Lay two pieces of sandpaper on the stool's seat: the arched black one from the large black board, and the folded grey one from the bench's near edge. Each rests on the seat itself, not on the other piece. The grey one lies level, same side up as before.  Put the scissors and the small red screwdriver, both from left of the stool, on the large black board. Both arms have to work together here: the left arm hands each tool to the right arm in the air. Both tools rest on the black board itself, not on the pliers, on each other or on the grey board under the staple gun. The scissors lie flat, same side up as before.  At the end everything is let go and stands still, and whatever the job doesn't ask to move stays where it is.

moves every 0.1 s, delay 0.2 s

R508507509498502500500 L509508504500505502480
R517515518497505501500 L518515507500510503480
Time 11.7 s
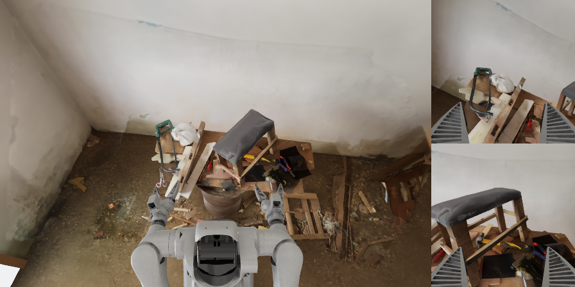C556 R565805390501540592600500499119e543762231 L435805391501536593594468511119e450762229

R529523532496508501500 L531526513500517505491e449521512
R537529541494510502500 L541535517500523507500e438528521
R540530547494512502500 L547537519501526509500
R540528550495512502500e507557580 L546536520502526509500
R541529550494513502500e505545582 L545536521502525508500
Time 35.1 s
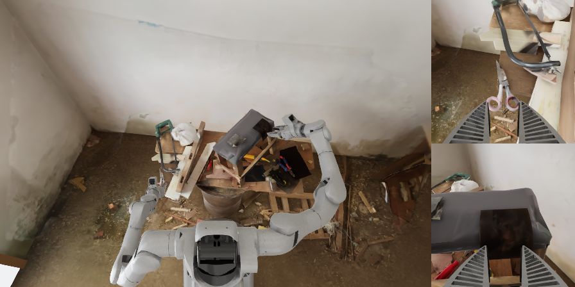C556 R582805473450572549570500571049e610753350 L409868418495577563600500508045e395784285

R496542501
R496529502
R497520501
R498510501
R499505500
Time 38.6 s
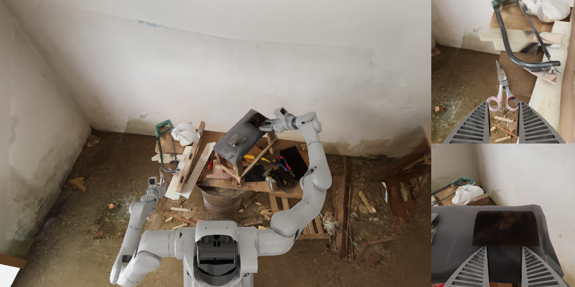C556 R569803485447571546565501576049e598750363 L409868418495577563600500508045e395784285

R503494502
R501495502
R500497501
R500497501
R500498500
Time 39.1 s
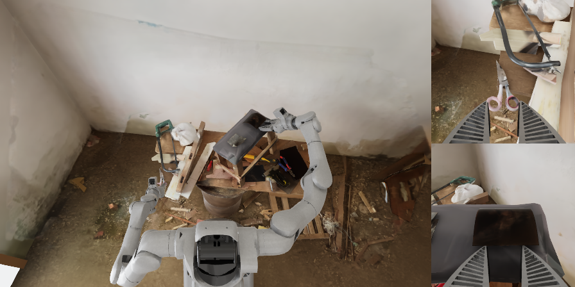C556 R569804485447572545566501575049e598749363 L409868418495577563600500508045e395784285

hold
hold
hold
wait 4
R506499492 L500502503
R514498484 L500503505
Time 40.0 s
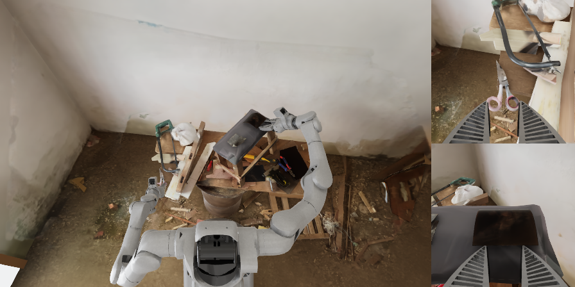C556 R569803485447571546566501575049e600749362 L409868418495577563600500508045e395785286

R514499466500500501500 L499505510
R508500451501500502500 L498506514
R506504435501499502500 L497508518
R507508427501499501500 L497509520
R504511425501497500500 L497508520501499500500
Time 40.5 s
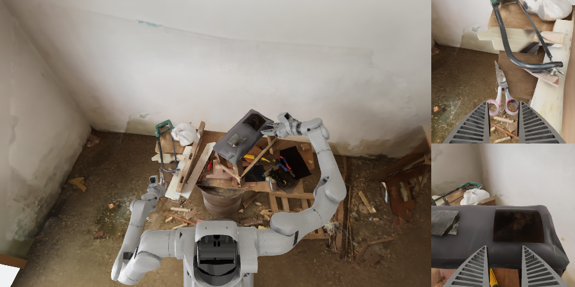C556 R570798471443567547564500577049e612750348 L409871422495577563600500508045e396785289

R499513424501496500500e526482427 L497507519
R489516429502493499500e512496437 L498507517
R473530418501489498500e502521436 L498507516
R453544408501484497500e497535438 L498507513
R441550401502479495500e493541438 L498508511
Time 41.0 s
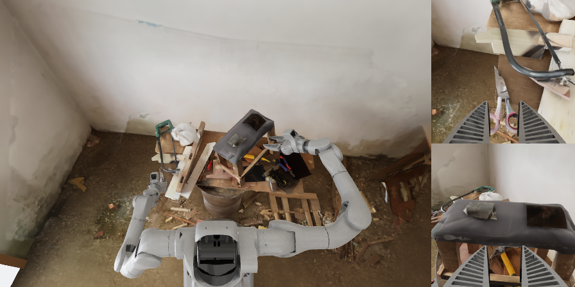C556 R569794446439562549561496579049e626747320 L409875430495577563600500509045e396787297

R434556403503477493500e492539446 L499509509
R432558411504476492500e492532458 L499508507
R434553430502479494500e493522478 L499507506
R441536454504482494500 L499507505
R450523470506484494500 L500505504
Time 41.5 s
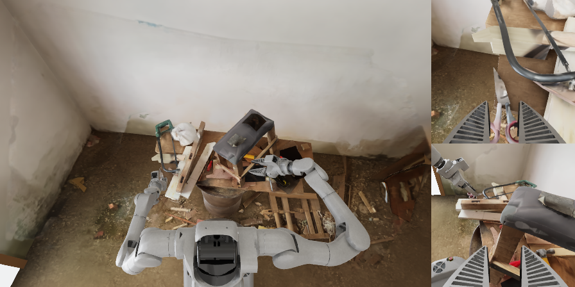C556 R543813414432566533532486594049e623759305 L408880434495577564600500509045e397788302

R455519475506484495500e491519509 L500504503
R464513483506488496500e487527508 L500503503
R467507489505491498500 L499503502
R479506492503494498500 L499502502
R488503497502496498500 L500502502
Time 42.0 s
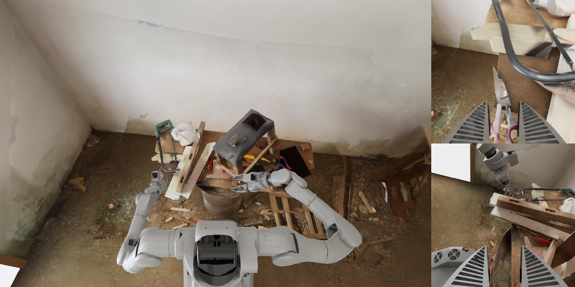C556 R520827397431570519505478597049e620767306 L408882435495577564600500509045e398788303

R496502500e493511501 L500501501500499500464
R500500502e494509499 L500501500500499500464
R500500503 L500501500500499500482
R501502501 L500500500500500500489
R502502501 L500500500500500500490
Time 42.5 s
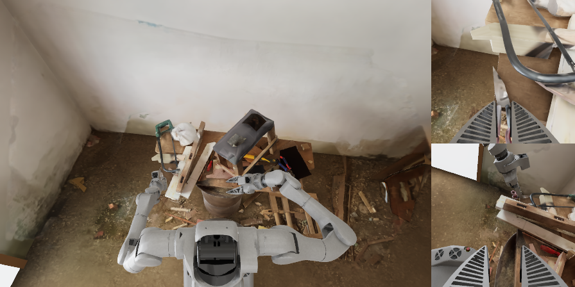C556 R515828395431570517499475597049e618771308 L408883436494577564600499510021e398788304

R502502501 L500501500500500500490
R502501501
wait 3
L493499490498500500490
L486497480495500499490
L488479473496500499490
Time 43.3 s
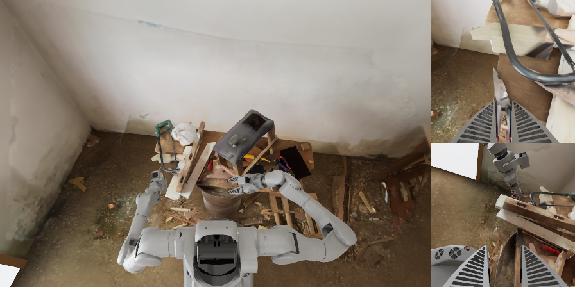C556 R515828395432571517499475597049e617771308 L408882435494577564599499510021e398788303

L494463472
L507453470499506500490
L518448469499511500490
L527460473501519500490
L534475475502525500490
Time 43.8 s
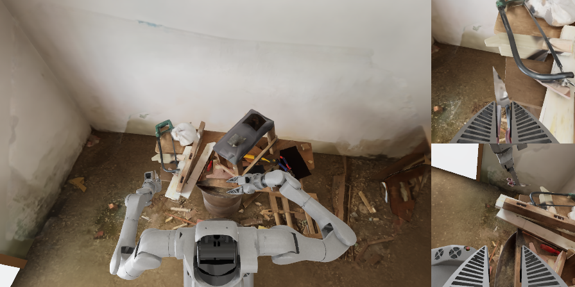C556 R515828395432571517499475597049e617771308 L405865424498579562600498507021e392782293

L532485478502527500490
L531489481502527500490
L531490481502527500490
L530491481502527500490
L532491483503527500490
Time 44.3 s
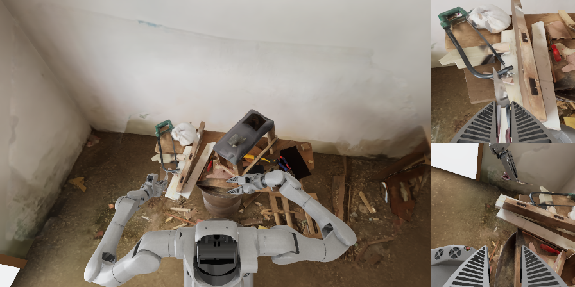C556 R515828395432571517499475597049e617771308 L422852415526575560593496464021e379763287

L533491484503527501490
L536490485503527501490
L539490486504527500490
L542487490505526501490
L545485492506526502490
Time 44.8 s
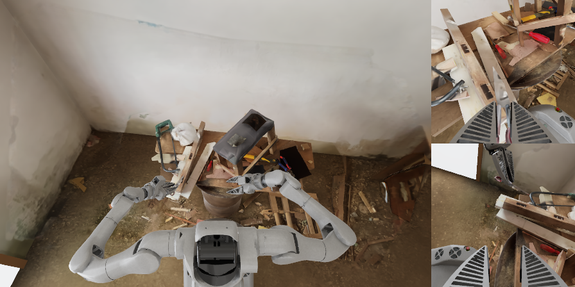C556 R515828395432571517499475597049e617771308 L440847406553573544565499424021e374749294

L551484496508526502490e502505528
L556482500510526502490e505516529
L565477505511525502490
L568476508512524502490
L563475511512521502490
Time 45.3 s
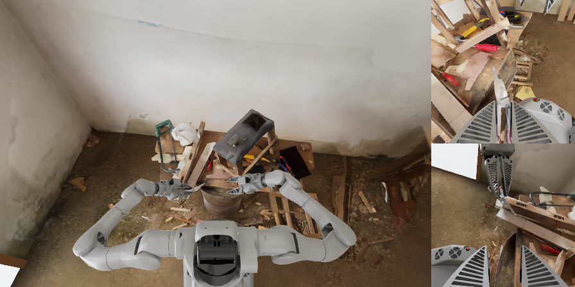C556 R515828395432571517499475597049e617771308 L466845398566572522524507403021e374750308

L559477511511519502490
L549482508509516501490e518524532
L541483507507513500490e517519527
L529489504504509500490
L519491504503505500490
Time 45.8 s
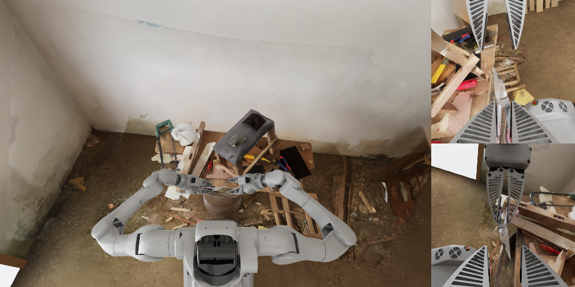C556 R515828395432571517499475597049e617771308 L494839398568573509489522403021e381761324

L509495503502502500490
L503498501
hold
hold
hold
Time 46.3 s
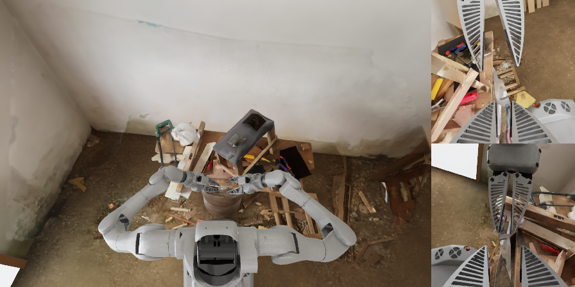C556 R515828395432571517499475597049e617772308 L501837399569572507483526405021e384764330

R493507502
R486514505
R482514509501499500500
R481512512
R485508509
R489504507
R495502504500500500460
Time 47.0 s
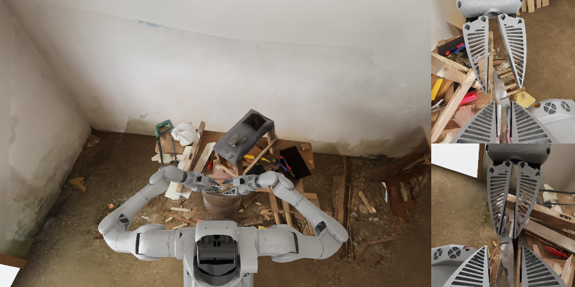C556 R509836397432572517498476597049e613777311 L501837399569572507483526405021e385764330

R498500502500500500460
R499499501500499500479
R499500500500499500491
R499500501501500500491
R499500501501500500491
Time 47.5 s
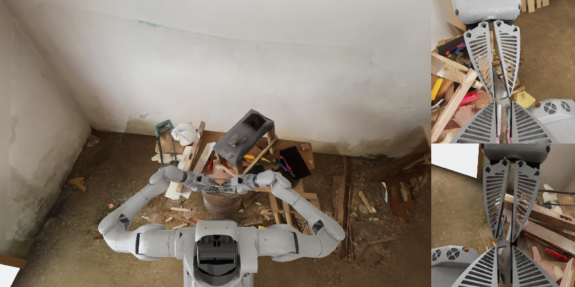C556 R507837398432572516498476597019e611779312 L501837399569572507483526405021e385764330

hold
hold
hold
hold
L500500500500500500540
L500500500500500500540
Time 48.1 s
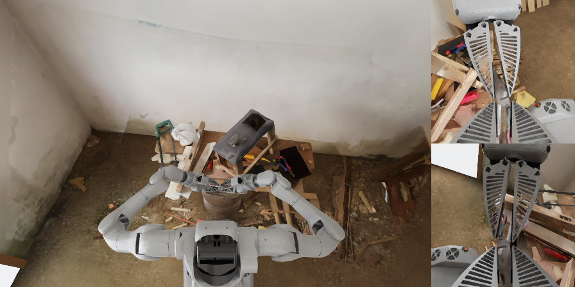C556 R507837398432571517498475597019e611779312 L501837399569572507483526405021e385764330

L500500500500500500540
L500500500500500500537
L500500500500500500527
L500500500500500500512
hold
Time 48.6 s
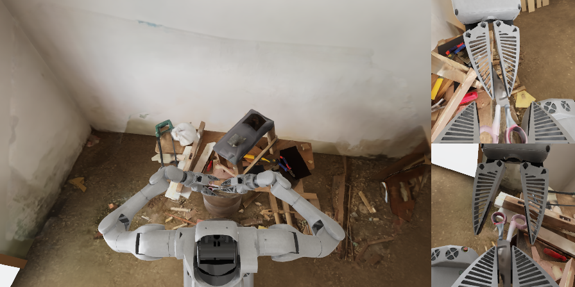C556 R507837398432571517498475597019e611779312 L501837399569572507483526405085e384764330

hold
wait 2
R513499497 L493497501
R526499494 L486494501
R547503494498504501490 L473492504500497499500
R561506493497508502490 L465493505498494499500
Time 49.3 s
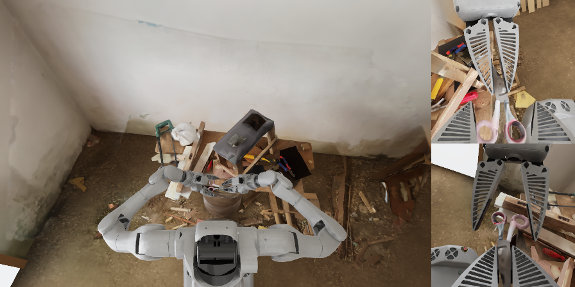C556 R510836398432571517497474597019e613777310 L499836400569572507483526405091e384763329

R568512495496515503490 L469502507496488498460
R568517496494520504490e501495448 L476509511496484497460
R567522494492523505490e489511447 L482515509495482497463
R566520496492525507490 L487515508494481497489
R566517499493525507490 L489515507494482496500
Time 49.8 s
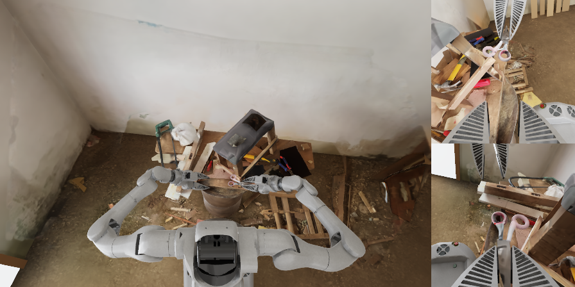C556 R540834402433567532521476595019e620767294 L487833405570569518502523403044e378758320

R567514504494525507490 L490515508494482496500
R568513505494525507490 L491515508494482496500
R569511507495525507490 L492514509495482496500
R569511511496525507490 L492515510495481496500
R568512515496525506490 L493515511495481495500
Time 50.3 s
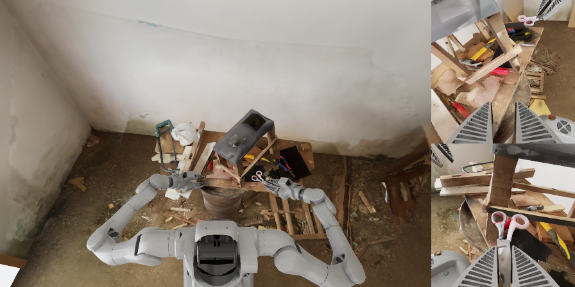C556 R573839406444563553561488579019e614772278 L481838412566566535535514407035e379762312

R564513525496525506490 L494516513496481495500
R560513533497525505490 L495517514496481496500
R551515542498523504490 L497518516496482496500
R545517549498521504490 L498518519496482496500
R538516557499519503490 L501523524497481497500
